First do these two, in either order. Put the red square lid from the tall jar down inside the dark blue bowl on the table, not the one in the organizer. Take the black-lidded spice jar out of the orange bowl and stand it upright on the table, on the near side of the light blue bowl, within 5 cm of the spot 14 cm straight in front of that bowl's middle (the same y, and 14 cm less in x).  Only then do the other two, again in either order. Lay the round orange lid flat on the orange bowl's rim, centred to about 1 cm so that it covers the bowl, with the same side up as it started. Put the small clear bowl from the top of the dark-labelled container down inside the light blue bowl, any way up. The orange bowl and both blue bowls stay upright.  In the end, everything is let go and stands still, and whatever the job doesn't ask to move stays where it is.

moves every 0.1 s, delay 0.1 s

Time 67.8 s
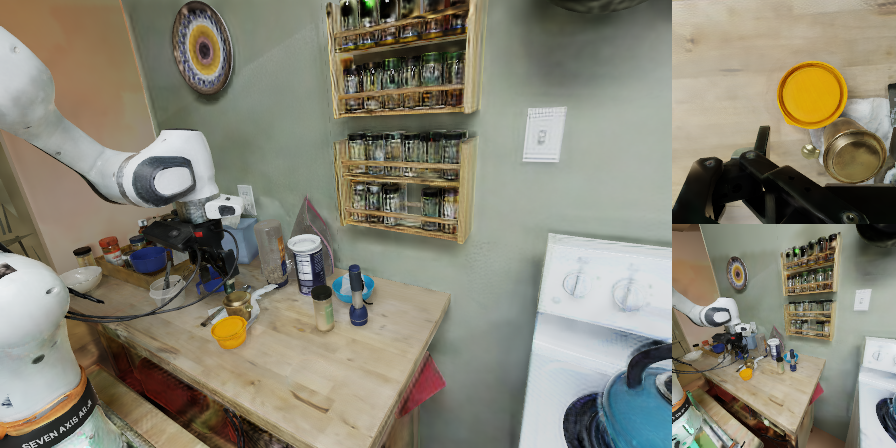C522 R423602413500600501421499561086e370475326

done
